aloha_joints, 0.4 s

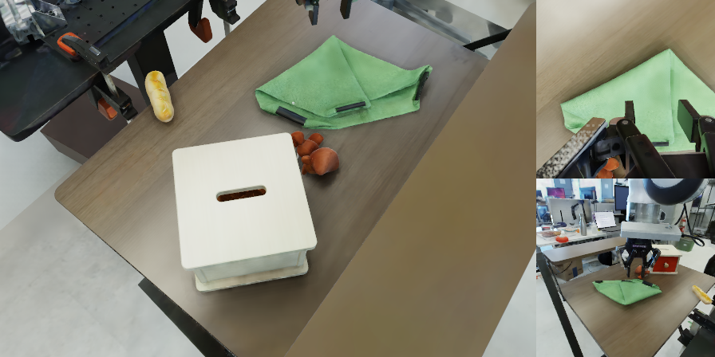R joints 9 30 6 -122 -6 153 55, 553 159 113, 1 3 -100, 57 82 2, 45. Camera 816 -264 542, -30 33 -89, 74 67 0
[0.161, 0.524, 0.100, -2.125, -0.104, 2.674, 0.957, 0.50]

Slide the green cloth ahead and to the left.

[0.224, 0.705, 0.042, -1.955, -0.111, 2.669, 1.080, 0.50]
